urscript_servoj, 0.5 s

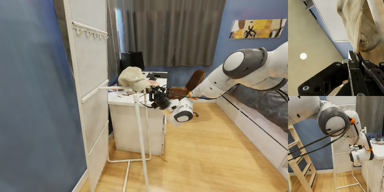R joints -27 74 25 -85 106 60 136, 671 110 273, 18 51 84, -2 86 -52, 5. Camera 101 420 481, 84 -38 -39, -43 -90 -3
servoj([-0.4798, 1.2875, 0.4306, -1.4873, 1.8415, 1.0496, 2.3712])
rq_move(240)

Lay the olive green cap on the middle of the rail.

servoj([-0.4889, 1.2818, 0.4358, -1.5032, 1.8434, 1.0552, 2.3664])
rq_move(128)
